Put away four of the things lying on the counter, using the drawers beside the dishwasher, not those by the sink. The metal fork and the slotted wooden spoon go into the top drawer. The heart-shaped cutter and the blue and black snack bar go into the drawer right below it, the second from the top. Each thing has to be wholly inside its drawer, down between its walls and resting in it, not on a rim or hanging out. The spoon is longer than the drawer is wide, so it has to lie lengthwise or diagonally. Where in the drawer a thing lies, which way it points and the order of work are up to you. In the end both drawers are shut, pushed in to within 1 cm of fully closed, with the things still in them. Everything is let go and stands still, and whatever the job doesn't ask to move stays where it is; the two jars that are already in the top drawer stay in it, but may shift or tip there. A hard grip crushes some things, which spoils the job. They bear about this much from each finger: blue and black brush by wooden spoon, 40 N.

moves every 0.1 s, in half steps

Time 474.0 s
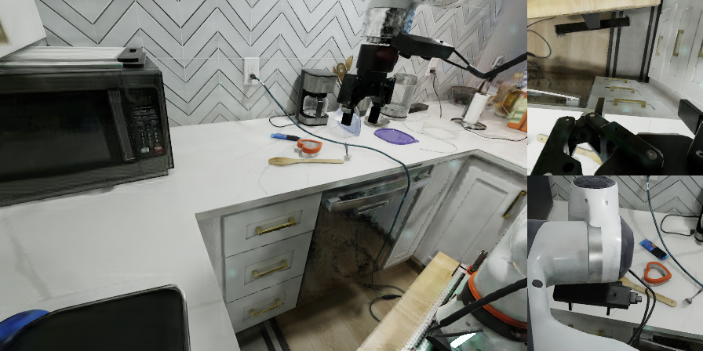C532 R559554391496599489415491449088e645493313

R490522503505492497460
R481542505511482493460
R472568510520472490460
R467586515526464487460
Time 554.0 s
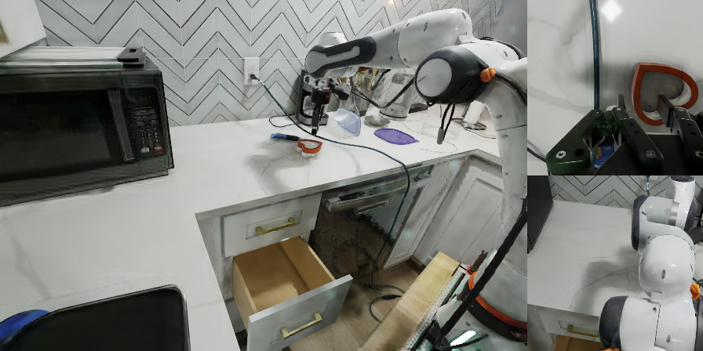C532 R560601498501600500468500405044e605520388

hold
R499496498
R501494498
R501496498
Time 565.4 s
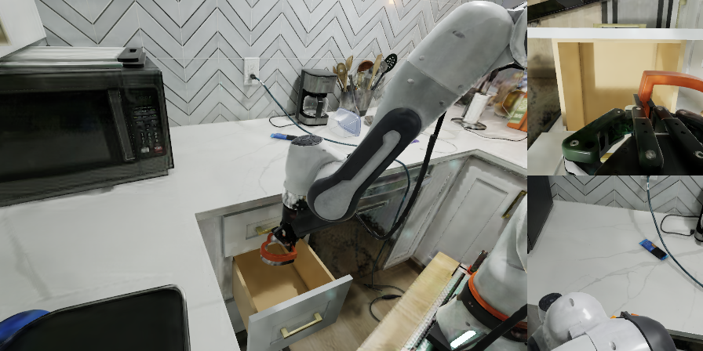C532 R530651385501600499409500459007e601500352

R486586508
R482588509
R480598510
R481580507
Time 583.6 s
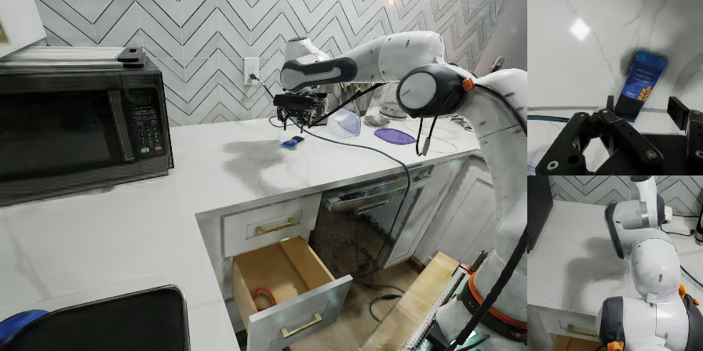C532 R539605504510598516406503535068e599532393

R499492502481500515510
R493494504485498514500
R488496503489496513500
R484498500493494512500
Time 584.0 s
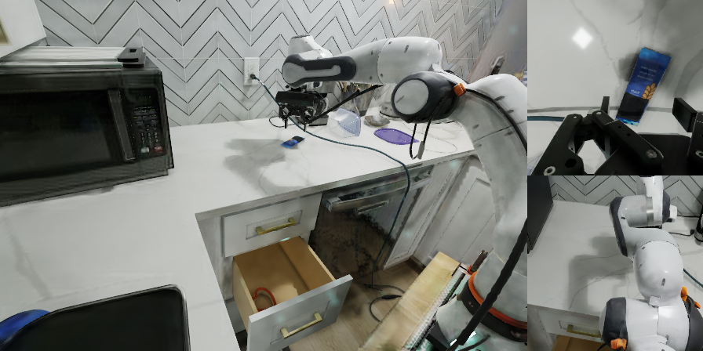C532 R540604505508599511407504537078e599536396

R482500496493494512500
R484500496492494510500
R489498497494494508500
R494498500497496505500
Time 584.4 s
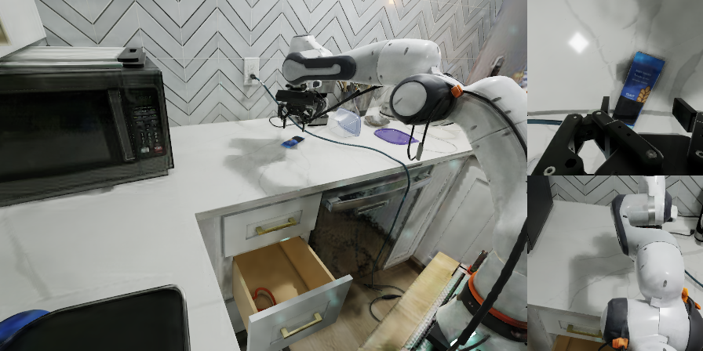C532 R538604505504600508406501535078e599538397

hold
hold
hold
hold
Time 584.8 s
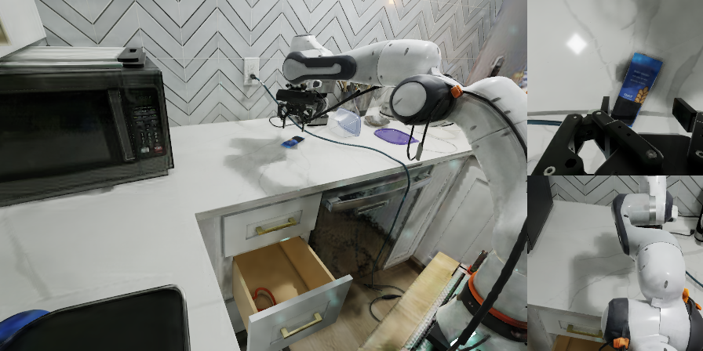C532 R538604505503600508406500534078e599538397

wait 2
R502502501502508501500
R501506504503516503500
R502512508503530505500
R503518512506540507500
R504532514506546509500
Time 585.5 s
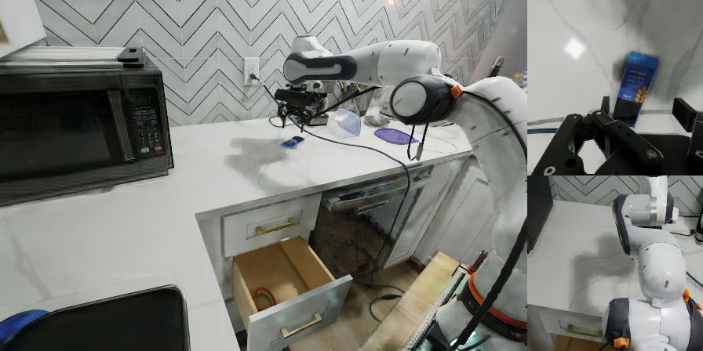C532 R537605506501600508411497545078e599538397

R504544514506548509500
R505554509505536505500
R506560507505524503500
R505552503504516501500
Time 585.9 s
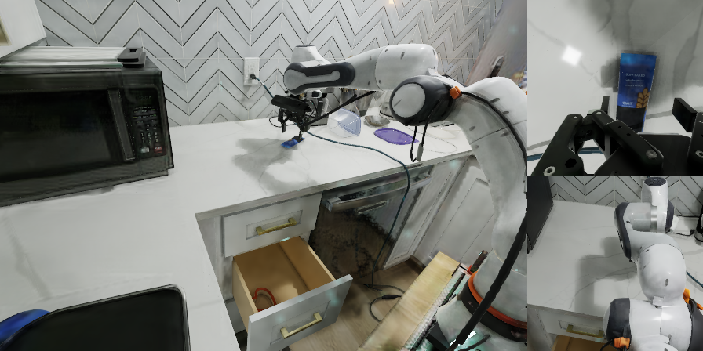C532 R537613507499600509419494558078e600538398

R505544503504512501500
R506532500502508499500
R506522500502508499500
R505514503504506499500
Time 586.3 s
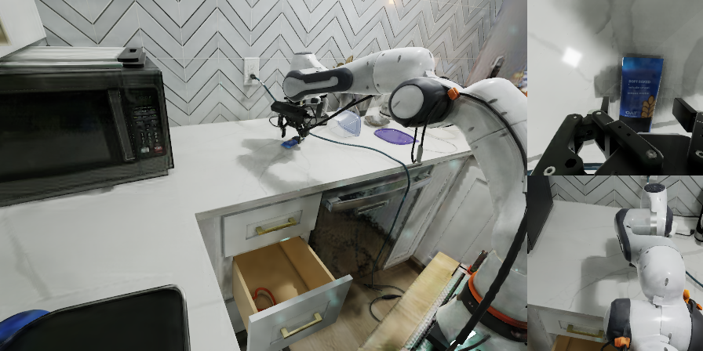C532 R538618507500600509419494559078e600539398

R503512503504506501500
R503510503504506501500
R504508501504506499500
R506506500502506499500
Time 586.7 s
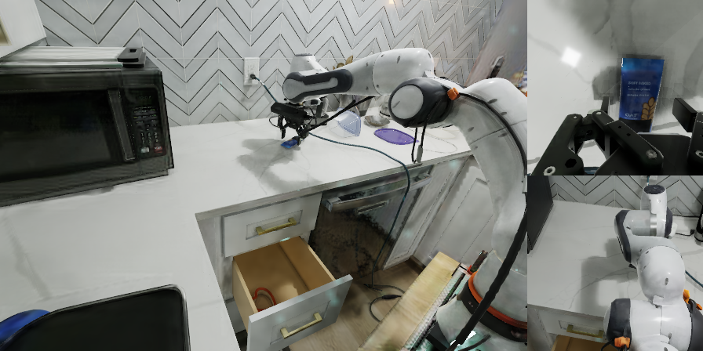C532 R537619507499600510419494559078e600539398

R506504500502506499500
R505502503502506499500
R504502501502506499500
R504502501502506499460
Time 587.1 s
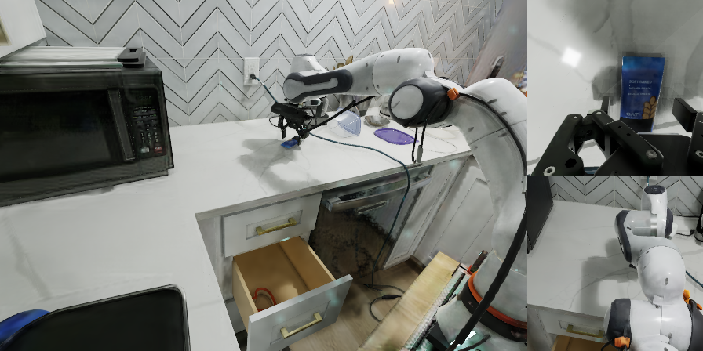C532 R538619507499600510420494560076e600539398

R502502499502504499460
R501500498502502499460
R499496496502500499460
R499494496502500499460
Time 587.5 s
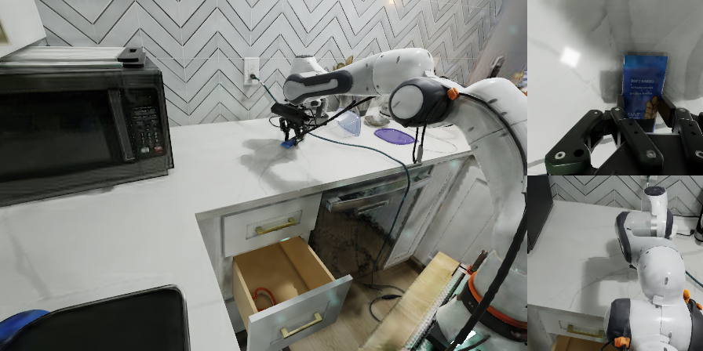C532 R538620508499599511421493561046e600539398

R500496494500500500460
R500484494499500498460
R498472492499500498460
R480466470
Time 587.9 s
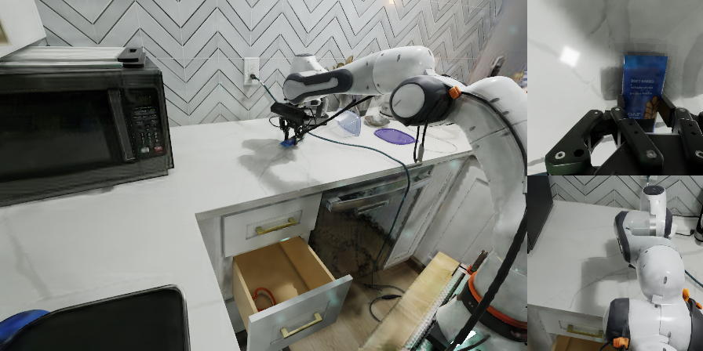C532 R537618507499599512421492561046e600537397

R465466445
R460472434
R464450419498496499490
R470428411
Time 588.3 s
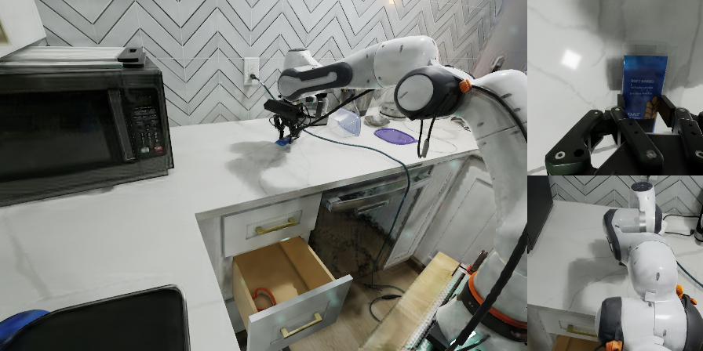C532 R530613499500599511421493561046e598531392

R487416421498494501490
R498416430498494501490
R506444451
R508472469
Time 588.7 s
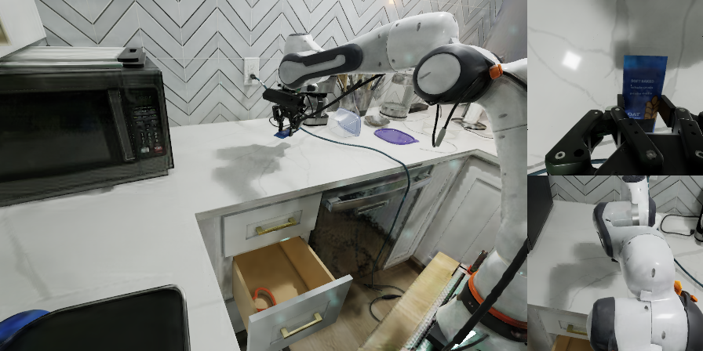C532 R529601490499599512420492559046e600521386

R507494480
R503502489
R500502494
hold
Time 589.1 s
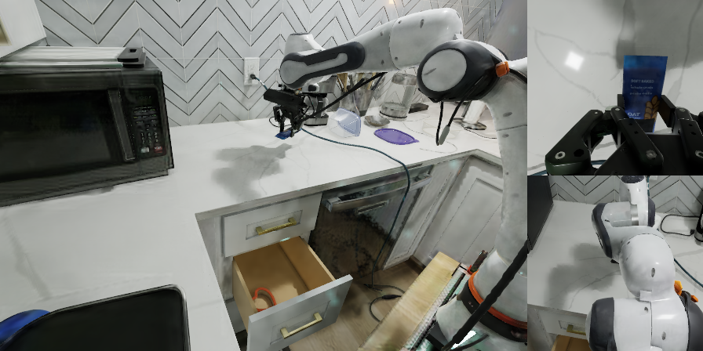C532 R530602489500599511420493559046e601520385

R498496499
R498496499
R498496501
R499496502
